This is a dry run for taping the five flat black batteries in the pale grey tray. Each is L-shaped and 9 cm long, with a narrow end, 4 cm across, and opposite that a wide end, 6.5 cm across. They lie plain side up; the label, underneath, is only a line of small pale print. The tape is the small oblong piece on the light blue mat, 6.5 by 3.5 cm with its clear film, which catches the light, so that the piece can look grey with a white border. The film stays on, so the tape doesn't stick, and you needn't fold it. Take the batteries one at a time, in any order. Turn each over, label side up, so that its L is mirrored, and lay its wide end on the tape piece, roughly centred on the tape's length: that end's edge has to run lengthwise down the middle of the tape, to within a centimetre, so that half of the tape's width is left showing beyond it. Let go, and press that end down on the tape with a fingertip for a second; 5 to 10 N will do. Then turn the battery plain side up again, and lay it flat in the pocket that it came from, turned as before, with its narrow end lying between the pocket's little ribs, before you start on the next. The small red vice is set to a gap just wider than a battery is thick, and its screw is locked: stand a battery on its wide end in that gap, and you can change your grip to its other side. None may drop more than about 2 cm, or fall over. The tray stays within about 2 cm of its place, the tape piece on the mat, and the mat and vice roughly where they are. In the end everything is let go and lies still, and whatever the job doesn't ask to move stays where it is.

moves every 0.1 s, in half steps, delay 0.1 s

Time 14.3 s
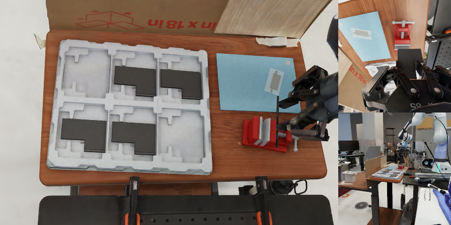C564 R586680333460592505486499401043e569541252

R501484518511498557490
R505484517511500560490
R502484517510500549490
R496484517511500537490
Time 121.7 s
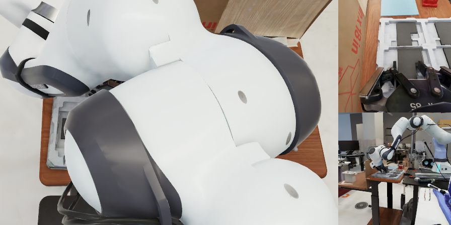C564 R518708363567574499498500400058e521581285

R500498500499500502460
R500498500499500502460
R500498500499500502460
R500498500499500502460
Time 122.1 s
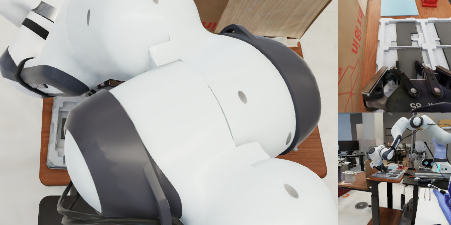C564 R518707363567574498498499400044e521581285

R500498500499498502460
R500498500499498502460
R500494500500498500460
R500490500
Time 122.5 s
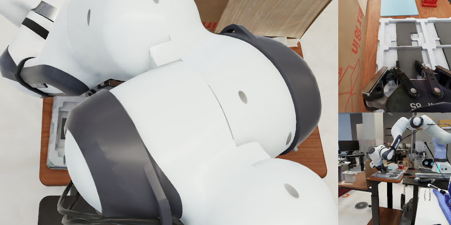C564 R518707363567574498498499400043e521580285

R500478500
R500466500
R504448498500500510490
R509432495499500517490
R528416487499500533490
R543408478502500545490
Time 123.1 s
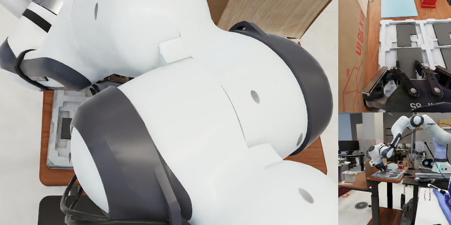C564 R517703364564577498496500400043e524576284

R568406463505498555490
R589404446504498559490
R597418434505498555490
R596430428504498549490
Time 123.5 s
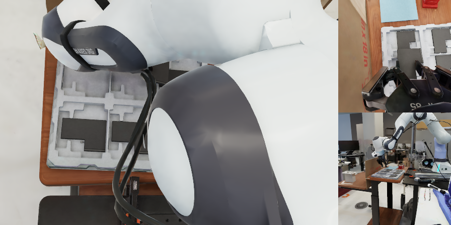C564 R526691365542591497494500400043e537561278

R585446429505496542490
R576460430506496541490
R575468435507496542490
R570472441507496539490
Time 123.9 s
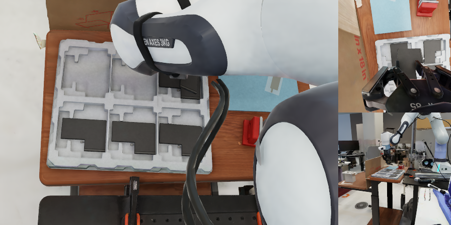C564 R540684358521598497492499400043e550549267

R578478444507496539490
R580482449510496539490
R575486455510496536490
R579488456510498536490
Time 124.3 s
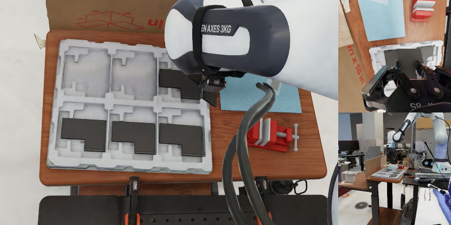C564 R552682351499600498491497400043e558544260

R582490455510498536490
R575490460511498534490
R579490459511498534490
R579490456508498535490
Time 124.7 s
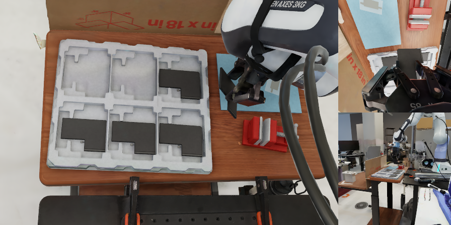C564 R566682346477597501489499401043e565542256

R572490455507498533490
R575488458506498538490
R571488462506498541490
R561488475505498535490
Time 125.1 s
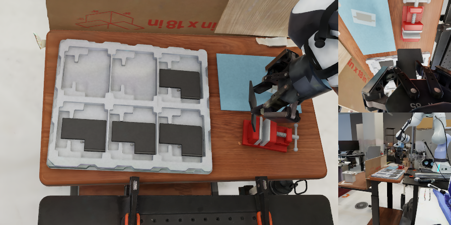C564 R575681340461592503488499401043e571543254

R557494484507498539490
R547500489506498541490
R536504493505498535490
R532508498504500539490
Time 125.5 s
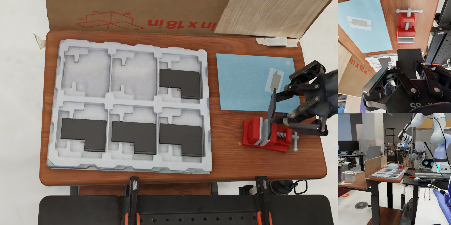C564 R583679336444583505488498401044e578545253

R524506502505500545490
R515506504506500538490
R513508506504500527490
R511514506503498515490
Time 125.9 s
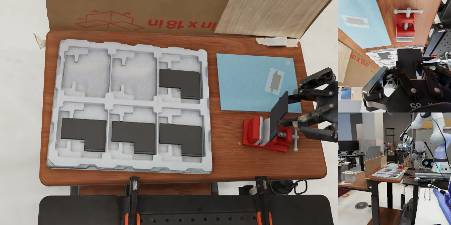C564 R586679335429570507487497401044e586549256

R505514504502498507490
R503516503
R503518500
R503520500
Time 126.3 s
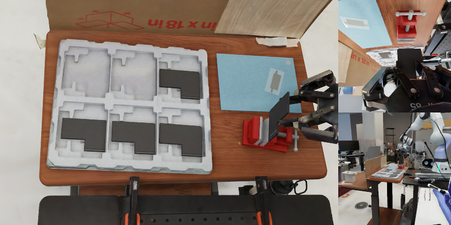C564 R586681335426567508487497401044e589552258

R504522501
R506524502
R506526502
R507522501
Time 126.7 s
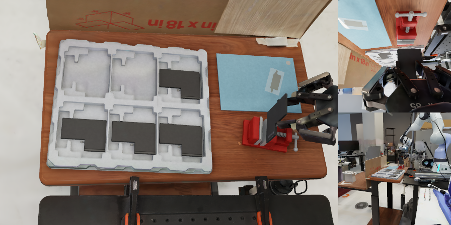C564 R586683335425566507487497401044e590553259

R509518502
R509514502
R510512503
R509512502
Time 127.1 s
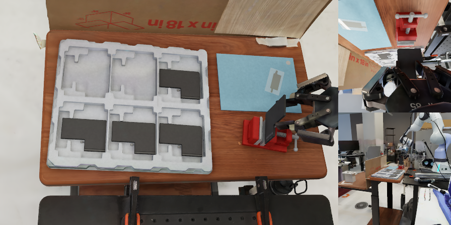C564 R586684335425566507488497401044e591554259

R509512502
R509512502
R507510501
R503506500
hold
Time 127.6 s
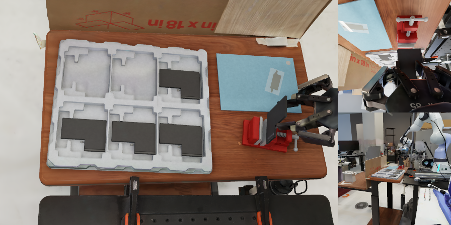C564 R587685335426567508488498401044e591554260

hold
hold
hold
hold
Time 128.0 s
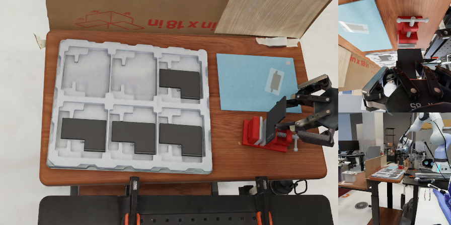C564 R587685335426567508488498401044e591554260

hold
R500500500
R500502500
R500510500
R501518498
R501524498
R500528500
R500530500
R499522502
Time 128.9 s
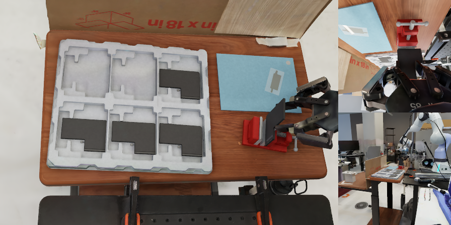C564 R587688335426567508487498401044e591555261

R499522502
R500520503
R502520504
R502518504
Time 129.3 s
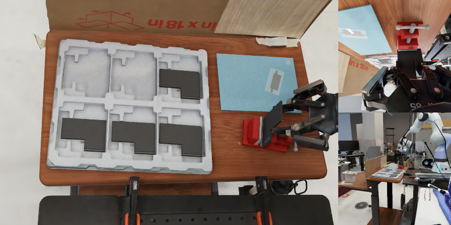C564 R587690335426567508488498401044e592556262

R500516503
R500512503e514508498
R500510503e512506497
R500506503
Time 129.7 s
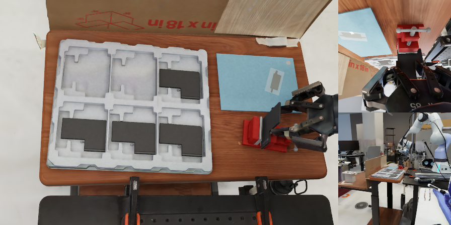C564 R587692335426567508487498401044e593557262

hold
hold
hold
hold
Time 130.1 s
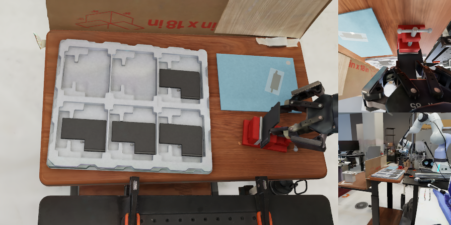C564 R586692336426567508487498401044e593558262

R503504497
R501504496
R501502496
hold
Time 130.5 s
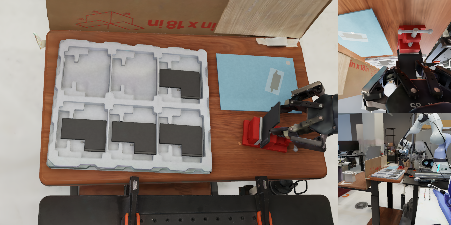C564 R587692335426567508487498401044e594558262

hold
hold
hold
hold
R500498500500500500535
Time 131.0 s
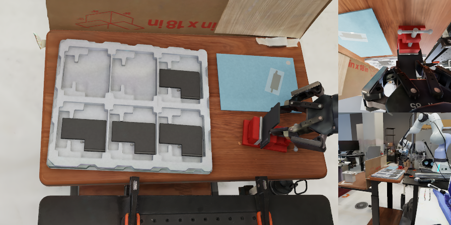C564 R587693335426567508488498401044e595558262

R500498500500500500535
R500498500500500497535
R500498500498500496527
R500498497498500483518
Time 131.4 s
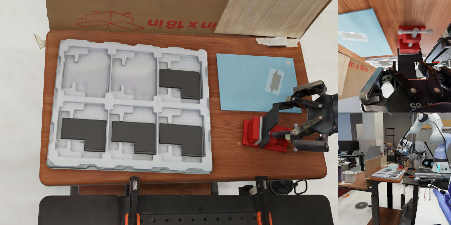C564 R587692336426567508488498401064e594558262

R498498499497500469510
R495494496494500457500
R488488490493500448500
R485484483493498445500
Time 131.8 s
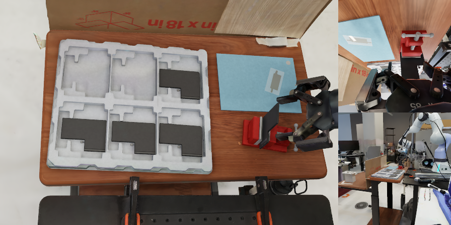C564 R589694338436576507487499401078e590556262

R486484479494500444500
R492486475494500444500
R497490472494500444500
R498492470493502445500
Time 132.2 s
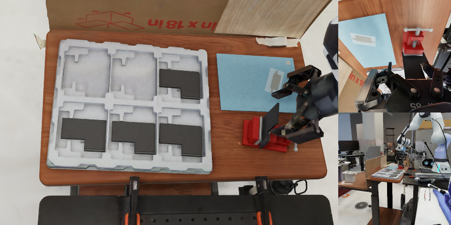C564 R587693339459591504488499401078e580549260

R500494472493502445500
R500494474493502445500
R500494474494502444500
R500494477495502445500
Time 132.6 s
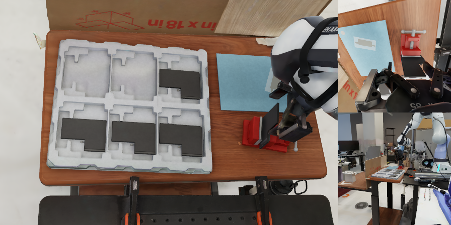C564 R587693338490600499489498401078e569545259

R499494479496502448500
R499494482496504448500
R501494483496504448500
R503494484496504448500
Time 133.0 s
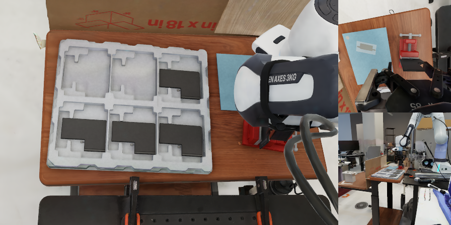C564 R586692338519598497489499401078e562544260

R505494481493504448500
R508496481491504447500
R513496487493504445500
R515498494494504444500
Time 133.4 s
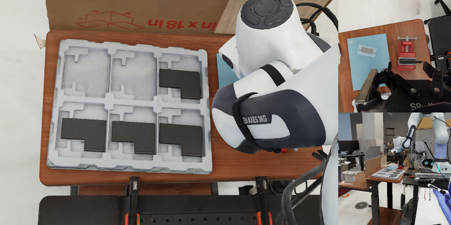C564 R584691336540591495489500401078e556544261

R516502500492504443500
R517504501492504443500
R517506504491504441500
R519506505492504440500
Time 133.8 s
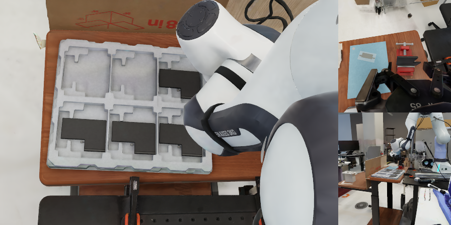C564 R584690335563578493489500401078e548547265

R519506505492502440500
R519506505493502448500
R519504505494502457500
R520502503497502469500
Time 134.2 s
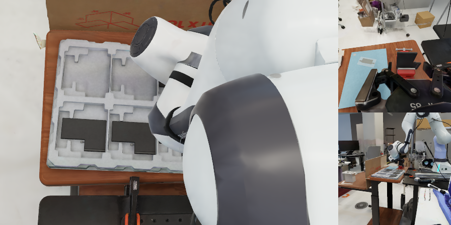C564 R584691335581557491489500401078e539555272

R523496503498504480500
R522494502497504488500
R521490499498504490500
R518490497498502493500
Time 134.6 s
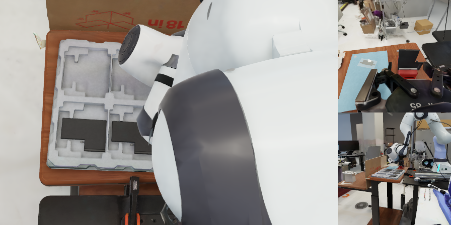C564 R584692336584553491489500401078e536558275

R515492494498502493500
R512494494497502495500
R507498495
hold
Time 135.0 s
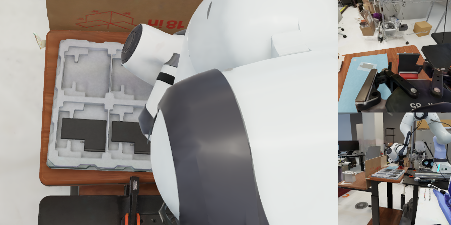C564 R586691336586551489488500401078e536558275

hold
hold
hold
hold
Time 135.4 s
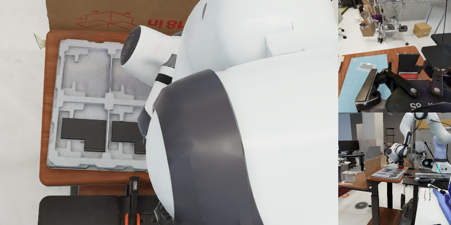C564 R586691336586550489488500401078e536559276

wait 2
R500500497499500502460
R500498497499500502460
R500498497499500502460
R500498497500500500460
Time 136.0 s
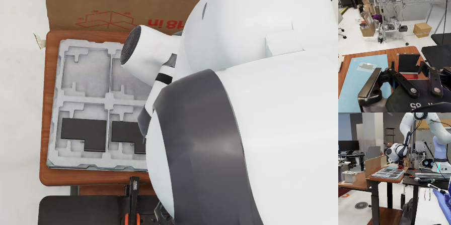C564 R587691336586550489488500401061e536559276

R498498499500500500460
R498500499500500500460
R498500499500500500460
R498500499500500500460
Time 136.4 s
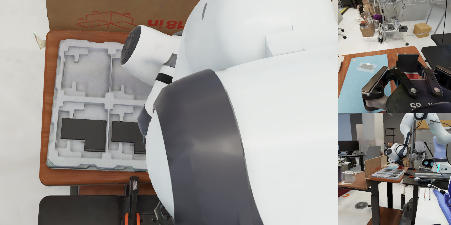C564 R587691336586550489488499401044e536559275

R498494499500500500460
R498490499
R498474499
R498460499
R498444499
R498434496
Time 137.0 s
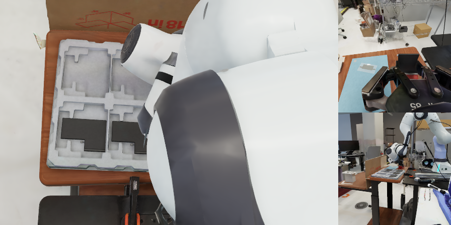C564 R587689336586549489488499401044e536558275

R499440494502502507490
R500450490503502512490
R508466493506504528490
R513480500509504543490
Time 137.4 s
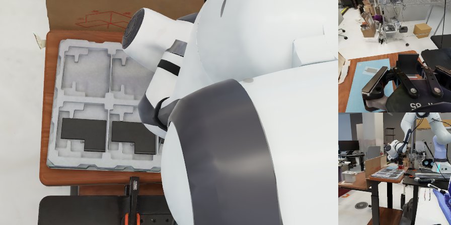C564 R586682338585551489488500401044e538554271

R524492512512504556490
R532496521514504560490
R537496527515506561490
R538498533515504561490
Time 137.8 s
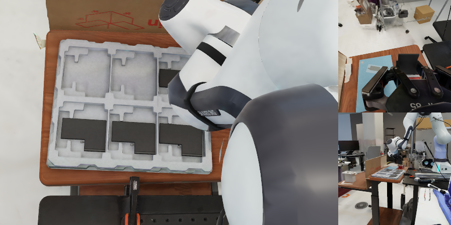C564 R590681341571570489485501401044e546548266

R536498539515504561490
R535500543516504559490
R535500549518504558490
R536500554518502558490
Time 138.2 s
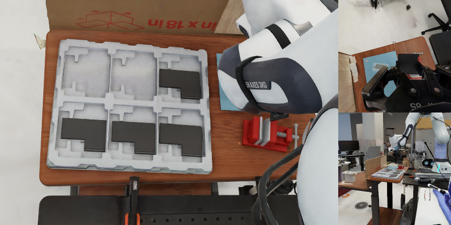C564 R596682346546588491480501402044e555546263

R535506559519502556490
R537514563519502556490
R539530567517502555490
R541546571517502555490
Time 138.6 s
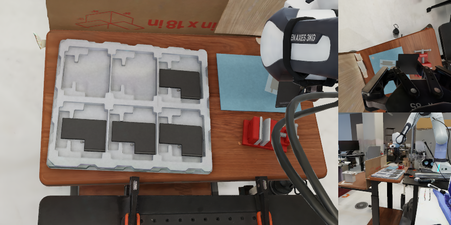C564 R602682351518598497476501403044e564547263

R544564573519504553490
R542576572516504554490
R537582566515504555490
R529580559513504554490
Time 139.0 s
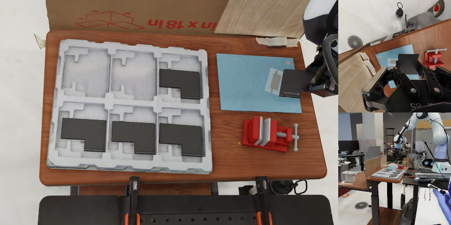C564 R608689358490599505474502404044e575553268

R520560549510504542490
R512550543512504543490
R504542537512504546490
R501528531511502537490
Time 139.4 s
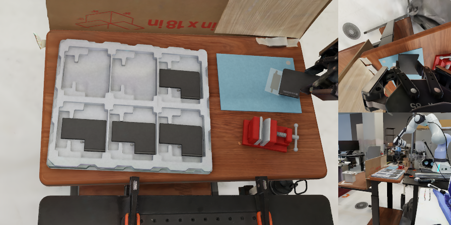C564 R611698363469594510471500404044e588563273

R506528525509504533490
R504528521509504527490
R499520520507502523490
R499520517506502515490
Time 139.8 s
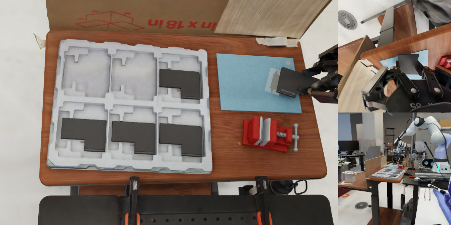C564 R611702364455588514470499405044e595570273

R500518516504502508490
R500514513503502505490
R498514512
R501516511
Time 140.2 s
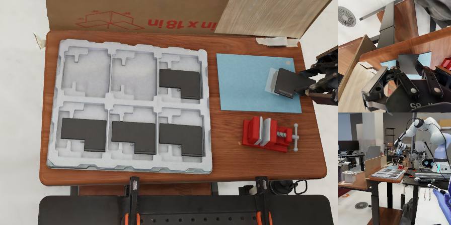C564 R611705365452586514470499405044e597573274

R502516510
R505516509
R505514509
R505510509
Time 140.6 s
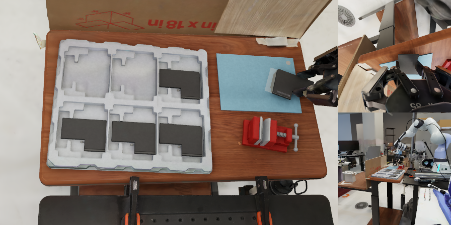C564 R610707365451586514470499405044e598574275

R507506511
R507504511
R507504511
R505504509
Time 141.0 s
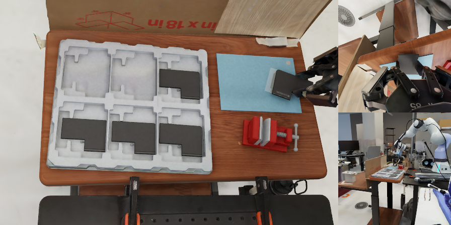C564 R610707365451586514470499405044e598574275

R505506507
R503504505
R503504505
R502502504
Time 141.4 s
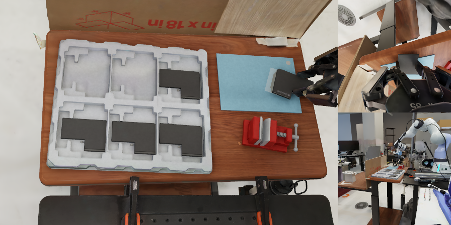C564 R611708366450585516469500405044e599575275

hold
hold
hold
hold
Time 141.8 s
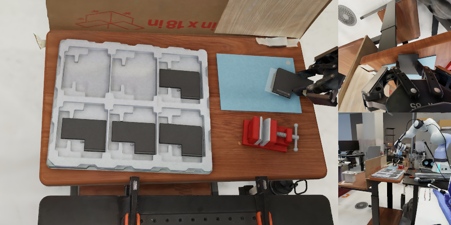C564 R611708366450585516469500405044e599576275

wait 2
R500500497500500500514
R500498497500500500514
R500494497500500500514
R500488497500500500507
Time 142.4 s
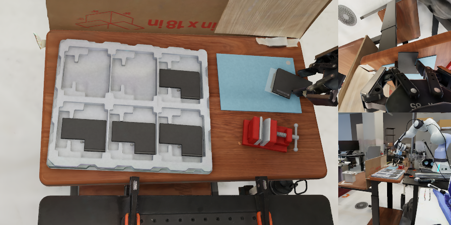C564 R611708367450585516469500405054e599576275

R500474497
R500460497
R489462504
R475468508497498500500
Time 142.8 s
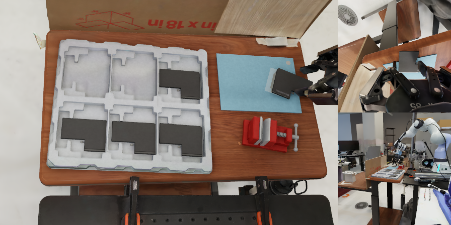C564 R612706367451585517469501405057e599575275

R458482515
R449492516493500499500
R449498518493502499500
R458500517493504499500
